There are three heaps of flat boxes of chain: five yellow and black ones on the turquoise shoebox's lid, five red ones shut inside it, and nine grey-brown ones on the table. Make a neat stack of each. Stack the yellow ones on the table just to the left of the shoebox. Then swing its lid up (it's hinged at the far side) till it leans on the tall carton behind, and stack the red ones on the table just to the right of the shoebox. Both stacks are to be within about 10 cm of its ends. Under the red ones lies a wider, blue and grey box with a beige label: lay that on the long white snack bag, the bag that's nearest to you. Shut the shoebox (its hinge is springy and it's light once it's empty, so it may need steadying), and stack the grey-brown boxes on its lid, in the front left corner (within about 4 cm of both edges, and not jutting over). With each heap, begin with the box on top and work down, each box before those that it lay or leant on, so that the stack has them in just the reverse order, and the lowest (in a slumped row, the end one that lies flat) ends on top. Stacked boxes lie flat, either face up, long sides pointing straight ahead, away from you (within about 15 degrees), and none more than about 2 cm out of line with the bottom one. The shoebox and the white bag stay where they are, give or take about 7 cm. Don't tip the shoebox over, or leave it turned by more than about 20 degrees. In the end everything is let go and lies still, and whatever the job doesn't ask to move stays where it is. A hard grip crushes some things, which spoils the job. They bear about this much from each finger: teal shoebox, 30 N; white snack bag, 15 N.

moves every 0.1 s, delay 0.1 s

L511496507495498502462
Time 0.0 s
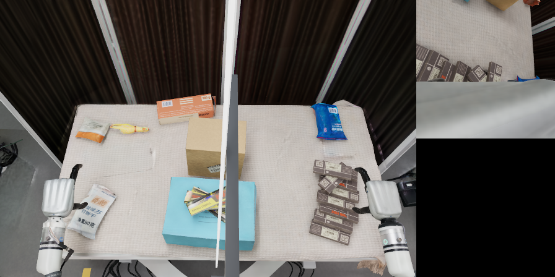C561 R604745345451571550502444583106e619679262 L399744351536573559494439579104e383681269

L521492514490496503462
L530492520489495502485
L529497520488494503500
L532499520487495502500
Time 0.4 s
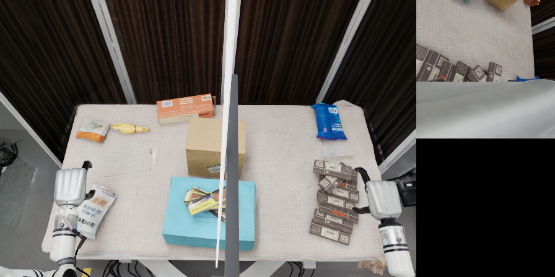C561 R604745345451571550502444583106e619679262 L407743356527582551492449586065e383676274

L532499520487495502500
L533499520488495502500
L533499520488495502500
L533499520488494503500
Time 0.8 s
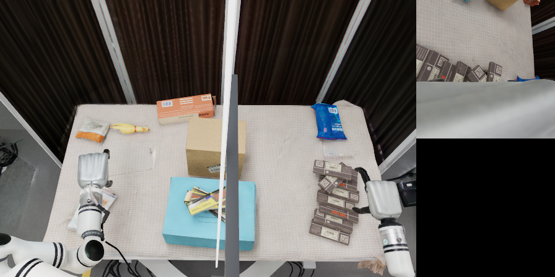C561 R604745345451571550502444583106e619679262 L421743365517592535487467593065e390673290

L534499520488494503500
L536500519487495502500
L535499518487495503500
L536499515488494503500
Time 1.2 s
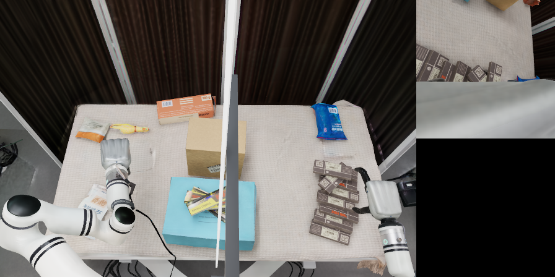C561 R604745345451571550502444583106e619679262 L434743373509598519481483597065e404671307

L538499513488494503500
L539500508489495503500
L540500504491496502500
L539501497494496502500
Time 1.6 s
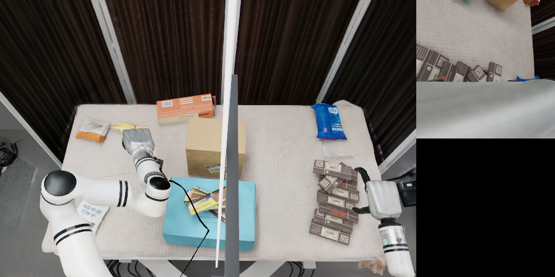C561 R604745345451571550502444583106e619679262 L446742376503600506475495597065e419670318

L538500492497497503500
L535501485498498504500
L533501482498498503500
L531500479498497503500
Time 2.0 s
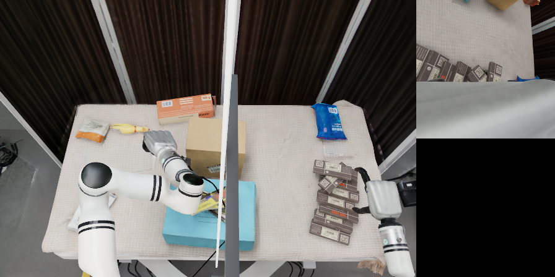C561 R604745345451571550502444583106e619679262 L462742371498600501470498596065e439672323

L530500477498497503500
L530501476498497503500
L529501476498497504500
L530501476497498504500e543497494
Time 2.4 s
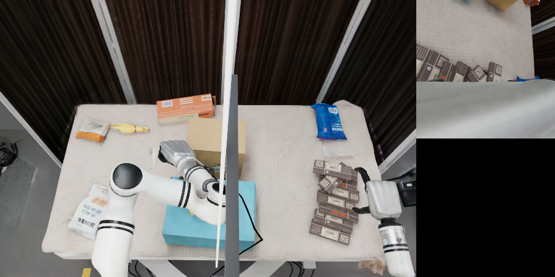C561 R604745345451571550502444583106e619679262 L473742362494600499466499594065e454674323

L530502476497498503500e542494491
L529502477498498503500
L528503477498497504500
L517502485499498502500
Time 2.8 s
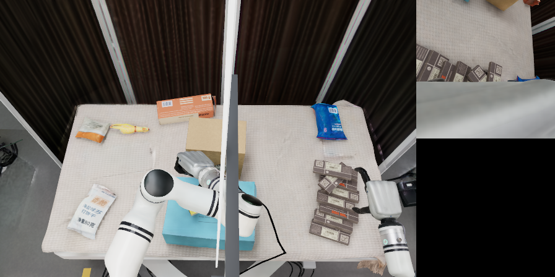C561 R604745345451571550502444583106e619679262 L485743353489599496462500593065e470674319

L515502487499499502500e523494490
L515502487499498502500e525492488
L519503486498500502500
L511503490
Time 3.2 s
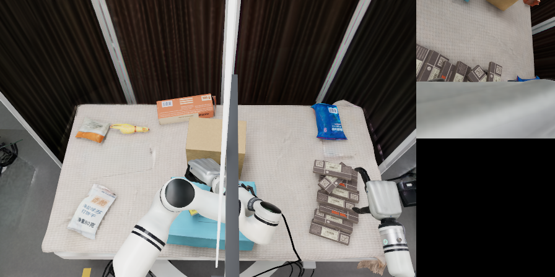C561 R604745345451571550502444583106e619679262 L491744348487599494461500592065e479673314

L509504492499499501500
L508505493e514497491
L508505493e513495491
L506504495499500501500
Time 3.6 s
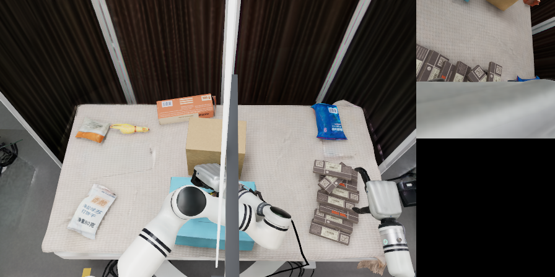C561 R604745345451571550502444583106e619679262 L494745346486599493460501591065e484673311

L505504496
L505505495
L506504495499499501500
L505503496e510496491
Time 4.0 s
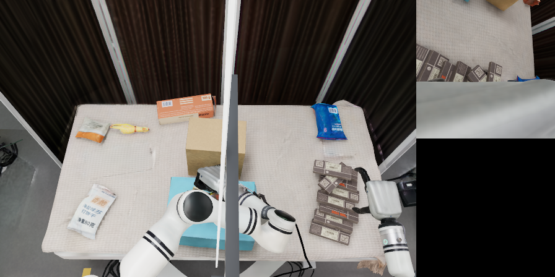C561 R604745345451571550502444583106e619679262 L496747344484598492459501591065e487673309

L503502498e506494495
hold
hold
hold
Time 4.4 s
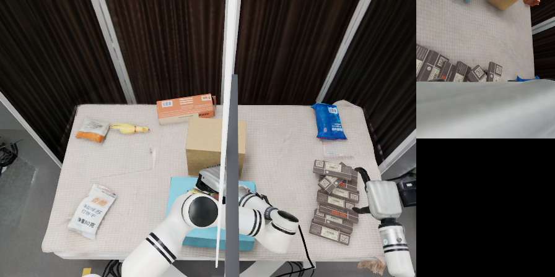C561 R604745345451571550502444583106e619679262 L496747343484598492459501591065e489673307

hold
L500509500
L500518500
L500523499
L500522500
L500513500500500500460
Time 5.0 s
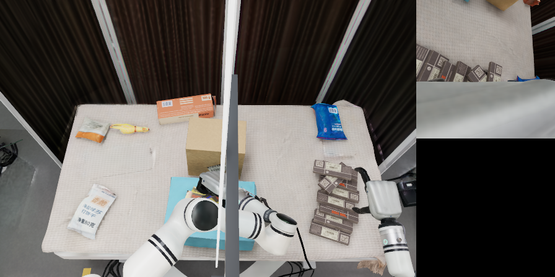C561 R604745345451571550502444583106e619679262 L496755343484598492458501591065e490677306

L500505500500500500460
L500500501501500500474
L500500501501500500481
L500500501500500500481
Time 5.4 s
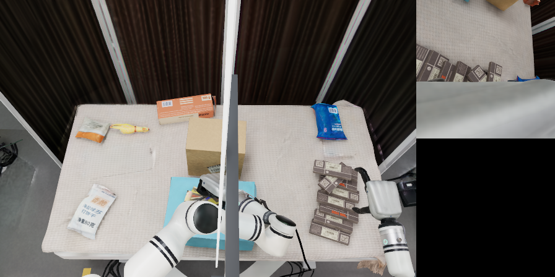C561 R604745345451571550502444583106e619679262 L497756343485598492458501591039e490678306

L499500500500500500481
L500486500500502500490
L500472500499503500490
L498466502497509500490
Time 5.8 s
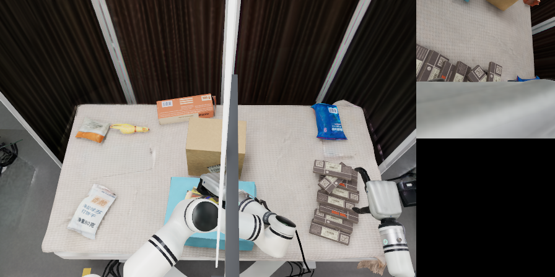C561 R604745345451571550502444583106e619679262 L497751343484598492461502592039e488674308

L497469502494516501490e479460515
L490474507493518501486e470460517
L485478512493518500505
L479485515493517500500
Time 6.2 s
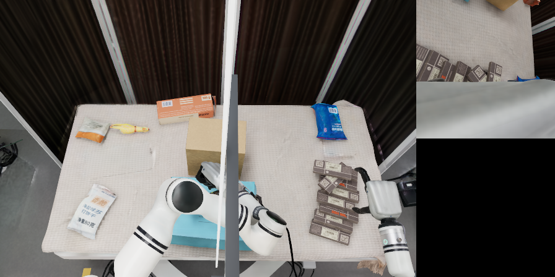C561 R604745345451571550502444583106e619679262 L493740346480597487485510598013e480662313

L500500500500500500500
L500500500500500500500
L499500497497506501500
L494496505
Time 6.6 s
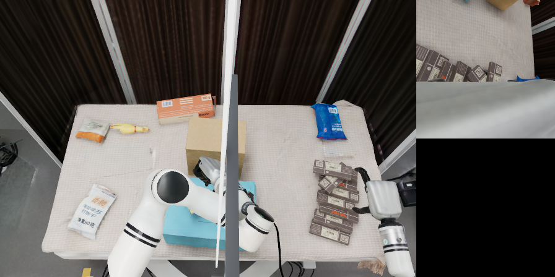C561 R604745345451571550502444583106e619679262 L491738347478597486491512599013e475658315

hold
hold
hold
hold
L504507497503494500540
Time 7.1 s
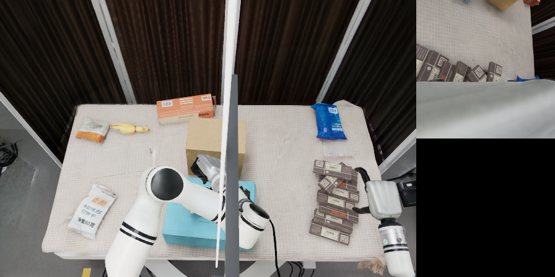C561 R604745345451571550502444583106e619679262 L491739348479597486492512599013e473657316

L508512494505489499540
L506510493503493500535
L504508495502494501518
L504508497503492500510
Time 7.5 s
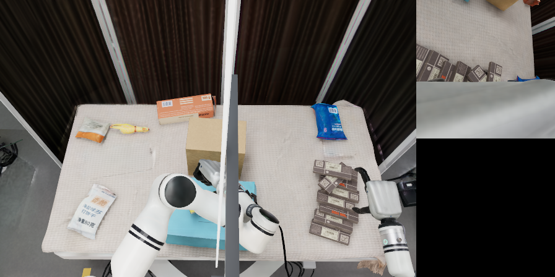C561 R604745345451571550502444583106e619679262 L494742346481598489480507598058e480662313

L505510495503493500505
L502507496503495500505
L502506496502496500500
L502505497502495500500
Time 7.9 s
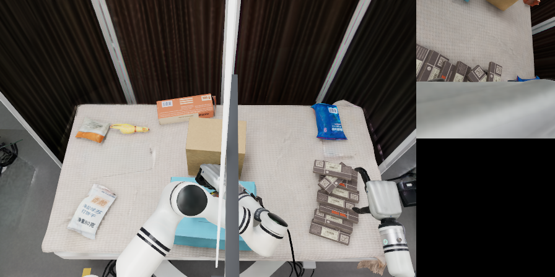C561 R604745345451571550502444583106e619679262 L496745345483598491473504596059e484666311

L503506497502495500500
L503506496502495500500
L502505497502496500500
L501503498
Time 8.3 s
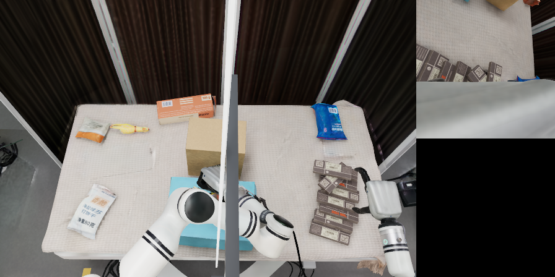C561 R604745345451571550502444583106e619679262 L497747344484599493467501594059e487669308

Le504497496
Le503496497
hold
hold
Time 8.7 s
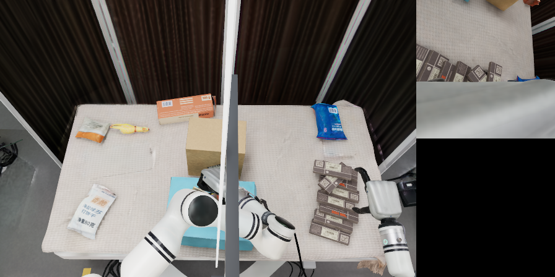C561 R604745345451571550502444583106e619679262 L497748344484598493466501594059e489669307

hold
L500507500500499500508
L500512500500499500508
L500514499500500500506
L500509500
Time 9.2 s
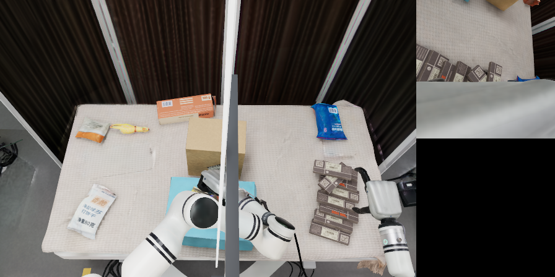C561 R604745345451571550502444583106e619679262 L497751343484599493465501594064e489671307

L499507500
L499507501
L500508501
L500508501
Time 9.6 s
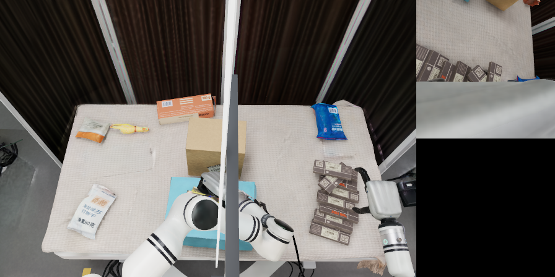C561 R604745345451571550502444583106e619679262 L497754344484599493465501594064e490673306

L500508500
L499507500
L500504500500500500460
L500501501500500500460
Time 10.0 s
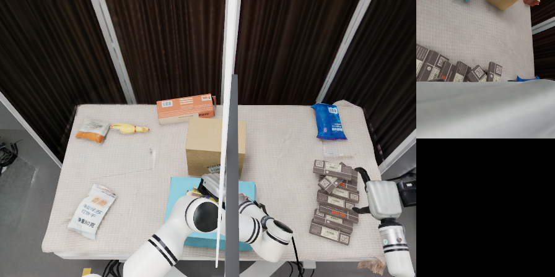C561 R604745345451571550502444583106e619679262 L497756343484599493465501594049e490675306

L500500501500500501471
L500500501500501501481
L500500500500501500481
L500500500500500500481
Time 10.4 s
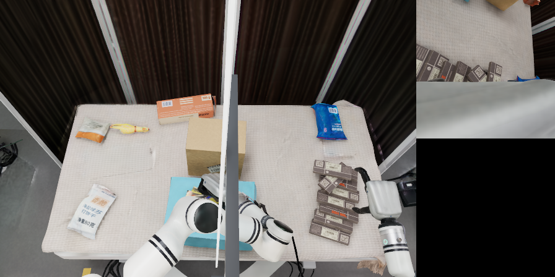C561 R604745345451571550502444583106e619679262 L497756343484598493466501594040e490675306

hold
hold
hold
hold
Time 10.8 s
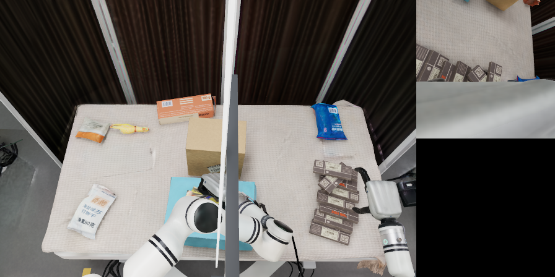C561 R604745345451571550502444583106e619679262 L497756344484598493465501594040e489673307

L500485500499502500490
L500471500498504500490
L497462505497510500490
L495465506494516501490
L488472515493518500490
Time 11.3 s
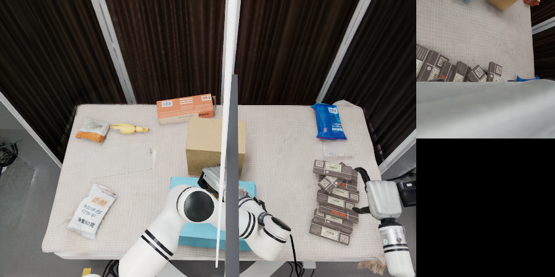C561 R604745345451571550502444583106e619679262 L496744344480598490480506598040e482663311

L484478522494518499490
L478485526494518500490
L477490528493518500490
L476494529493518499490
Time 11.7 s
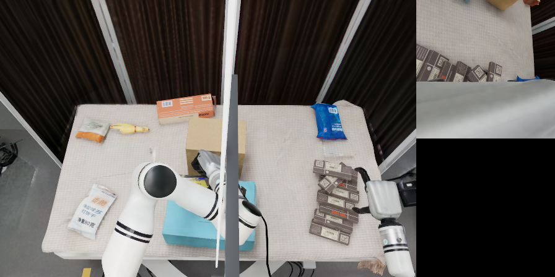C561 R604745345451571550502444583106e619679262 L489738353476596485507517598040e464652317

L477495529494518499490
L476497528493517500490
L477498528493517499490
L475499526493517499490e446497493
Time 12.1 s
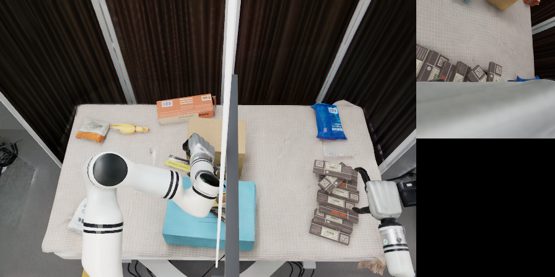C561 R604745345451571550502444583106e619679262 L481737362470594483530527592040e445647319

L473499524493517499490
L470500512495515497490
L468499501498514495490
L469500487500514495490
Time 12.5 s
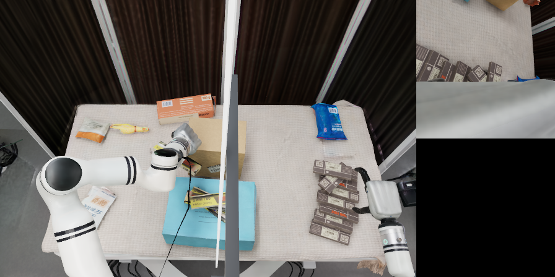C561 R604745345451571550502444583106e619679262 L468737369466593484554533577040e422645312

L472499480502512495490
L476501474502513496490
L477502474503513496490
L477506473503513495490
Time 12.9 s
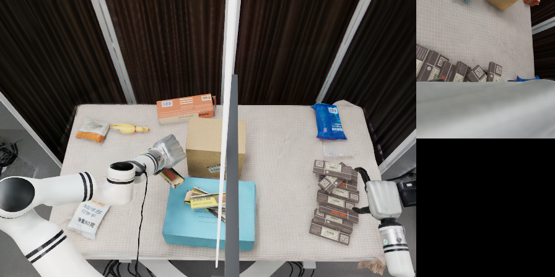C561 R604745345451571550502444583106e619679262 L458738359470595492570528566040e405644300

L477509473502512496490
L478514475502512496490
L480517476502513495490
L481522477502513495490
